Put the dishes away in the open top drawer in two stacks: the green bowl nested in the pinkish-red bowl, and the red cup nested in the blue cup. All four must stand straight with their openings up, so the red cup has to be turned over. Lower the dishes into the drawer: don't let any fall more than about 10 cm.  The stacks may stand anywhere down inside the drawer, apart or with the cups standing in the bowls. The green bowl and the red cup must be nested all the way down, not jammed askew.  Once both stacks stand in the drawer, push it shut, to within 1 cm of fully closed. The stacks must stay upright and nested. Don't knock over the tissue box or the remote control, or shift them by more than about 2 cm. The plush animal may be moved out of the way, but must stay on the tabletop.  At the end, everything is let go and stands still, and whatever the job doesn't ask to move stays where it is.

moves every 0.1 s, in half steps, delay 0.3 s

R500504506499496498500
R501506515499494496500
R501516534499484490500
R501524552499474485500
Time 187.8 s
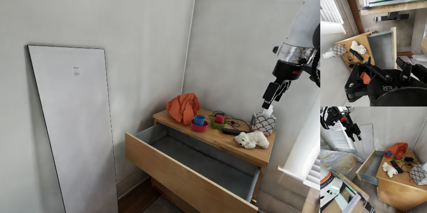C520 R607545388506597524420520443088e667471270

R502532573497464480500
R501538589494458477500
R500540597493456473500
R498540603492454471500
R496540605492454471500
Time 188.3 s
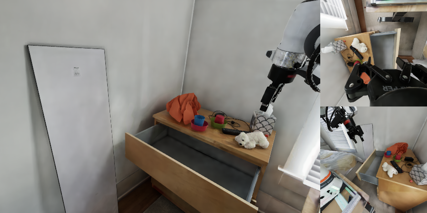C520 R608549393510596526429525434088e664467276

R495540608492454471500
R497540607492454471500
R498540609492454471500
R498540609493454473500
R498540609495454472500
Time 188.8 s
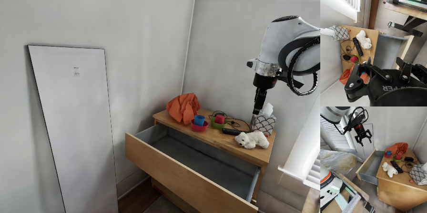C520 R609557409520594526455533417088e655458293

R498542609495454472500
R500542608495454472500
R500542610495454472500
R503540611495452472500
R501540612495452472500
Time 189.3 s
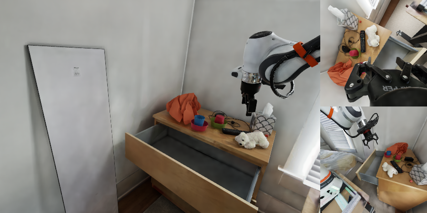C520 R609565425528591530486535407088e644455311

R501540612495454472500
R501542612495454472500
R501542612496454472500
R501542612496452472500
R501542612496452472500
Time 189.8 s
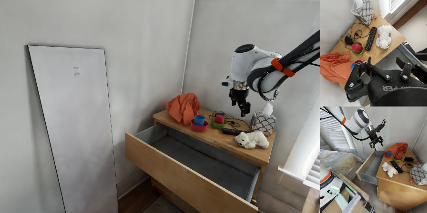C520 R609573441534587536519531407088e635457327

R498542611495454474500
R498542611495454474500
R499542613495454474500
R499542613497452473500
R500540608497454473500
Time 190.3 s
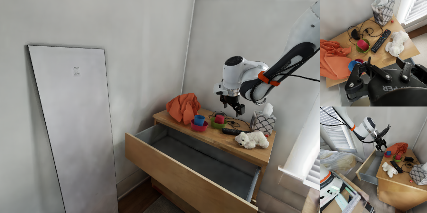C520 R610581458537582543549522416088e628462342

R498536598498460477500
R496528586497466480500
R495516565500476487500
R496512556500480489500
R496508550501480491500
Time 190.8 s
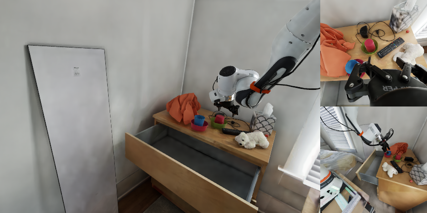C520 R610589473538578551572510431088e623469354

R499508545499482492500
R500508542500484494500
R499506540500486494500
R498504537501486496500
R497504535501486496500
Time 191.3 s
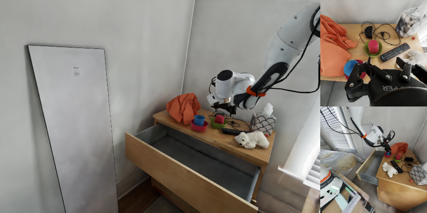C520 R610592480537576554580504440088e621473359

R499504534501486496500
R499504532501488496500
R499502528501492496500
R498500524501494497500
R498498520502494499500
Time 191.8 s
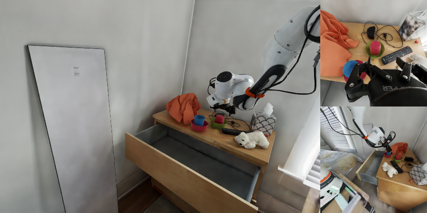C520 R610593484536575555583501444088e621475362

R500498517
R500496517
R499496515
R500498513
R499500509
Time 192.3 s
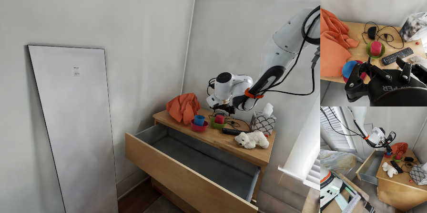C520 R610594485536575556584500446088e620476363

R500500506
hold
hold
hold
hold
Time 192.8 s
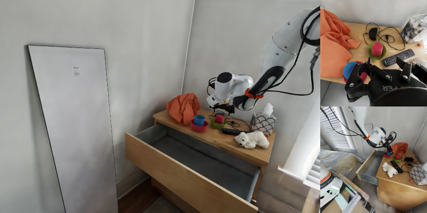C520 R610593487535574557585500447088e620477363

hold
R501504502503500497500
R502508506507498495500
R505518515516496492500
R506528523524496490500
R507540532533494486500
R505546539541492484500
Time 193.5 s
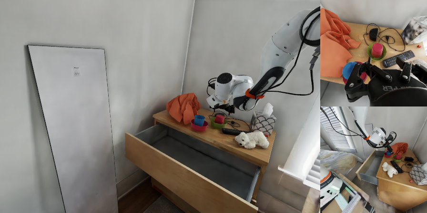C520 R610594488535573559586499450088e620478364

R503548545545490484500
R505546551547492484500
R507540557547492484500
R506536559546492486500
R506532559537494489500
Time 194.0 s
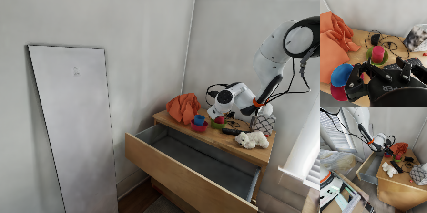C520 R614602492537556574590498457088e613485368

R505524557528496495500
R503516552523498498500
R504506547517498500500
R503502539514500504500
R504500535512502504500
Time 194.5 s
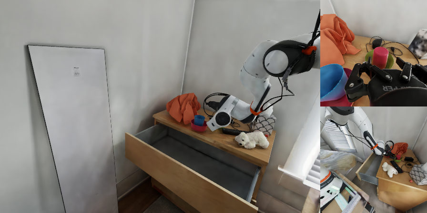C520 R616611500537537585592497461088e605497373

R506498530510502505500
R505498526508502506500
R504500524508502506500
R504500524508502506500
R500500519506502506500
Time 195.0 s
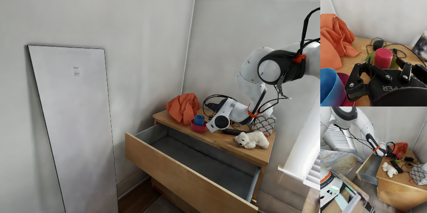C520 R618613506537533587592497462088e605503376

R499498515506500506500
R497498510506500506500
R496496508505502507500
R496496508505502507460
R496494508505502507460
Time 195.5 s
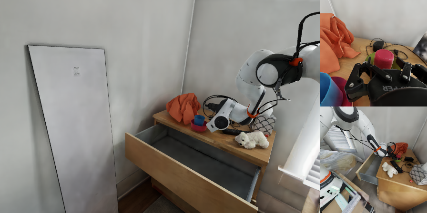C520 R619613508537532587592497462088e605505378

R498496505504502505460
R499498503503502503460
R500500500501500502460
R500500500501500502460
R499502498500500500460
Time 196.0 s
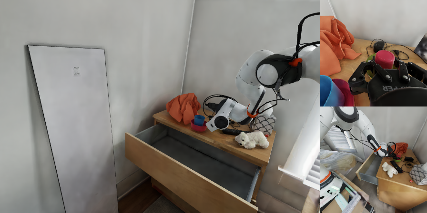C520 R618613509537531588592499461063e605505378

R499502498500500500460
hold
hold
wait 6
R499486498
R499470498
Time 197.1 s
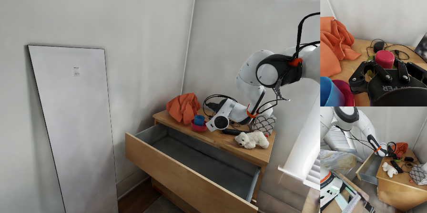C520 R618613509537531588592500461062e605505378

R499430498
R499392498
R491372493505504502490
R485370482508506504490
R468400469516512509490
R452428460525518512490
R440450455533524516490
R435464455536526519490
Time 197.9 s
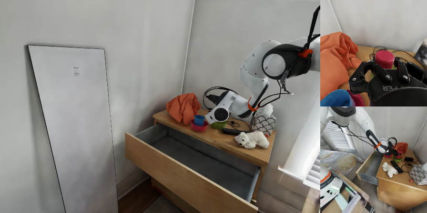C520 R615598512536528589592506461062e606498375

R437468460539526520490
R442468467541526520490
R444470473541526520490
R440470481541526522490
R435472484541524522490
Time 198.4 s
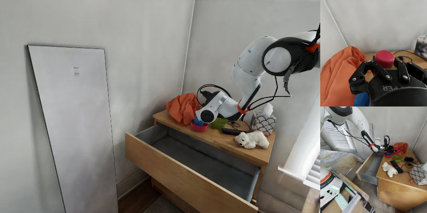C520 R601590505544514589585525454062e600496369

R434472487543524521490
R434474487543524521490
R435476489541524520490
R449480493533522516490
R461484497527518512490
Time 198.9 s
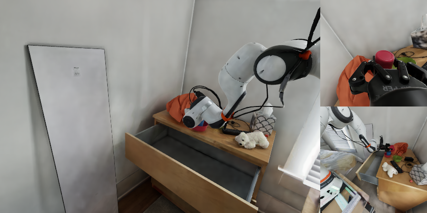C520 R588585500555499583573549452062e592503367

R479488501537510532490
R492490503550504552490
R501490502569498577490
R503488501584494596490
R504488501592492606490
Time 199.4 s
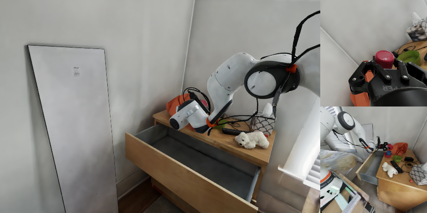C520 R579583498563491577560569459062e586512367

R504490499596490611490
R504490499598490612490
R504488499599490614490
R504488499599490614490
R504488499600490616490
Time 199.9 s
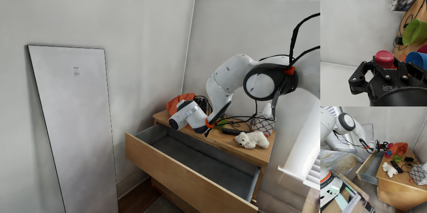C520 R579583498563491577504600508062e586514367

R504488499591492604490
R504488499582494594490
R502494499559498566490
R502500499537500540490
R504514499529502528490
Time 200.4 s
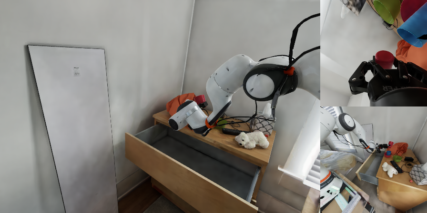C520 R579583499563491577439556556062e586514367

R504524499526502525490
R504522499520504521490
R502520499519504517490
R503514501516504516490
R503510501515504514490
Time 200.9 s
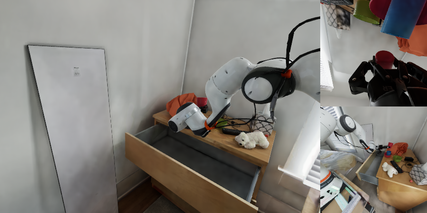C520 R579587498563491577426521563062e585516368

R503510501513504512490
R503506501512504509490
R503506501510504509490
R503508501510504509490
R502502499509506507490
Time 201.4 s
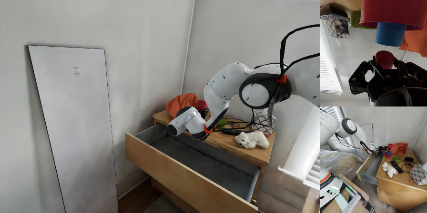C520 R579591498563491577423507564062e585521369

R502498499506506504490
R502494499503506501490
R504492499
R504490499
R504490499501506497490
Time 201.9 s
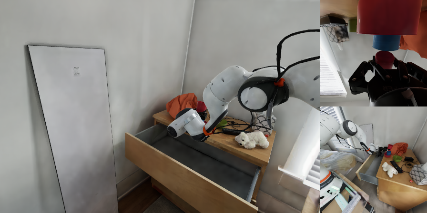C520 R579594498563490577423500563062e585523369

R502492499
R500494500
R498496501
R498496501
R498496501
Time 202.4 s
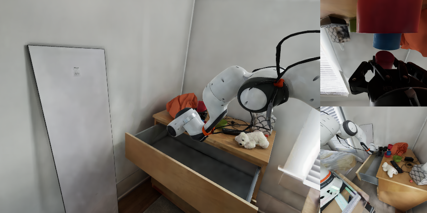C520 R580593498565490575424498565062e585523369

R497496499
hold
hold
hold
hold
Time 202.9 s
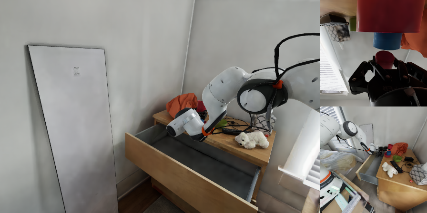C520 R580593498565489575424500566062e584524369

hold
R502504499
R502508499
R502516499
R502522499
R503528501
R501530502
R501528504
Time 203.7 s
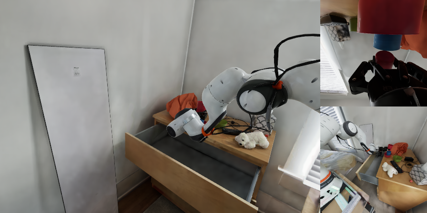C520 R580594498565489575424501566062e584525369

R501526504
R502524506
R502522506
R502518506
R504516505
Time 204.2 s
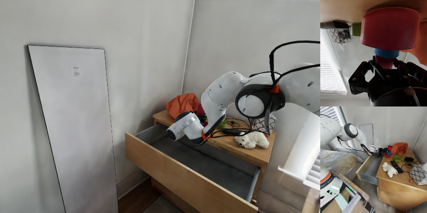C520 R580599498565489575424502565062e584528369

R505510507502500506490
R505506507502500506490
R505504507502500506490
R505504507502500506490
R505504507502500506527
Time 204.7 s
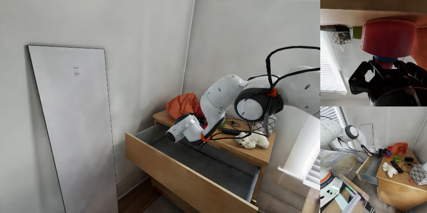C520 R580601498565489575424503565062e584531369

R504506505502500506527
R501506504502500506527
R501508502501500504519
R498506501499498503510
R498506501
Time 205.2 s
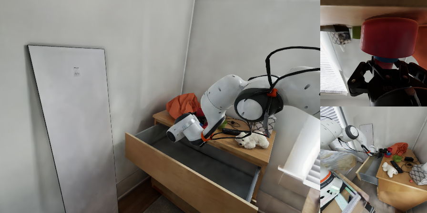C520 R581601498565489575425501566074e584531370

hold
hold
hold
hold
hold
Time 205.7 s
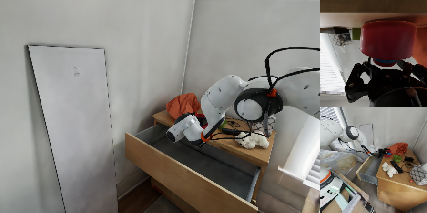C520 R581602498565490575425500566089e584531370

hold
hold
hold
R500496500
R500496500
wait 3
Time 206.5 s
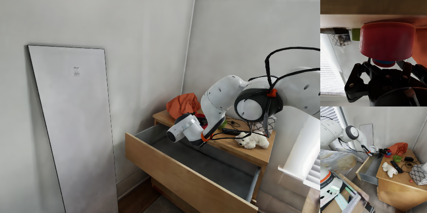C520 R581602499565490575424500565089e584531370

hold
hold
hold
hold
hold
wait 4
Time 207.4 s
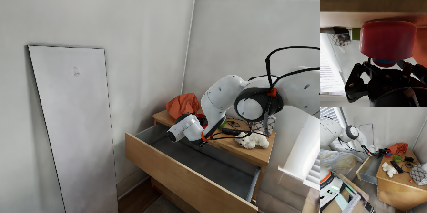C520 R581602499565490576424500565089e584531370

hold
R497502499499500503500
R497502499496500506500
R499506498486502513500
R501508497478502521500
R505510496469504528500
R511508494462504530500
R512510492456504532500
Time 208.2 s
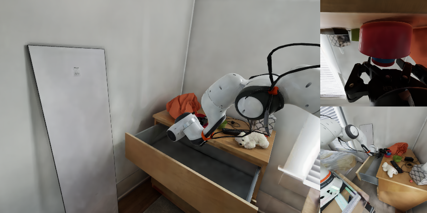C520 R580602499564494577423500564089e585528370

R511510490452504534500
R511512488452504534500
R511512488452504532500
R510516486452502532500
R511518488452502532500
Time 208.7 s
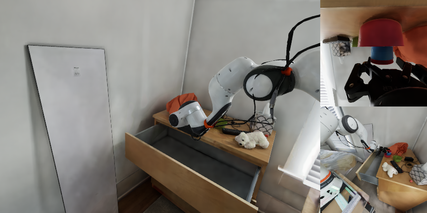C520 R579604500562524575423497564089e591515372

R511518488452500532500
R509518490454500531500
R507518491454500531500
R507518491454500531500
R506520492454500533500
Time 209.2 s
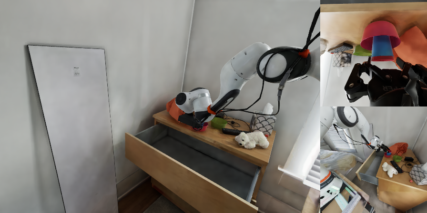C520 R579606499553556564424497565089e602504375

R504520494454500533500
R501520496454498533500
R497520499455498535500
R496520499457498534500
R494524500457498534500
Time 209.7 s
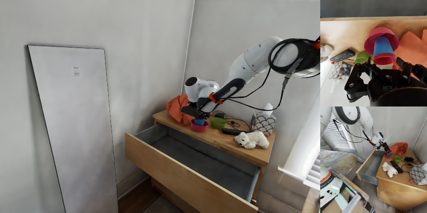C520 R579608496538581545425499566089e613500379

R496528499455500535500
R496534499452500534500
R494536502456500532500
R492536503457500530500
R495536504466500525500
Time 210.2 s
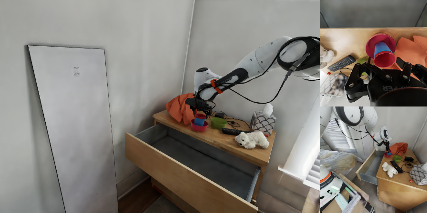C520 R578608494517596523424498565089e622501383

R493534505472500518500
R495530504481500513500
R497528503484500508500
R500524500487500507500
R502522499489500504500
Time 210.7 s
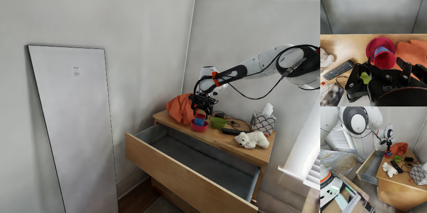C520 R577609494503600506425499566089e627508387

R504522499491500503500
R504516505492500503500
R503504514497500503460
R502492518501500502460
R500484517503502501460
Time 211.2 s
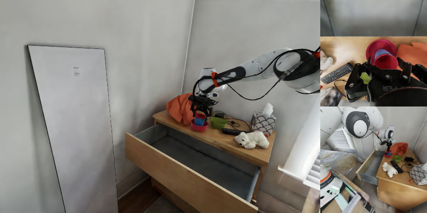C520 R577613492501600500424501565089e627512388

R499486509504502499460
R499490504502500499460
R502496499501500497460
R504498499501500497460
R506500498
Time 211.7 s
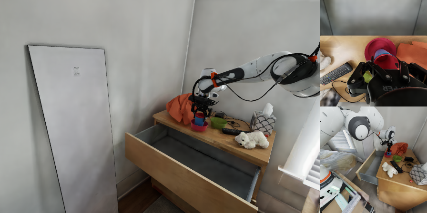C520 R577613494499600499424500565072e626516389

R506500498
R506500498
R506500498
R504500499
hold
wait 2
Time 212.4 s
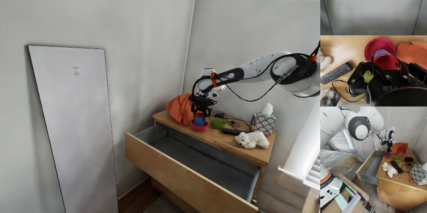C520 R577613494500600499424500565072e626515389

hold
R502496499
R502496499
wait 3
R501490502
R501478502
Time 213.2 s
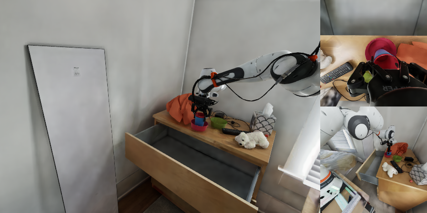C520 R577613494501600499424501565072e626515389

R500446500
R499418498
R498404475
R496400453494502502490
R491426420492502503490
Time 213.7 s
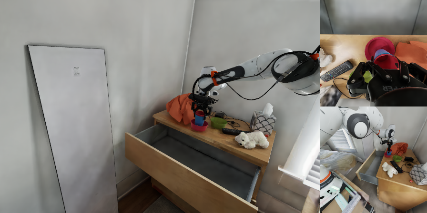C520 R577609495500600501424499565072e626512388

R491452395492502501490
R492476393492502501490
R489492389494502502490
R487498390495502504490
R486500386
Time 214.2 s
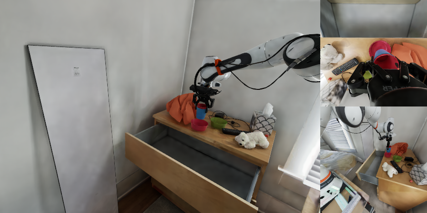C520 R576594488501600502424500565072e628499383

R489498413
R487494414
R484494410
R478494402
R481492422
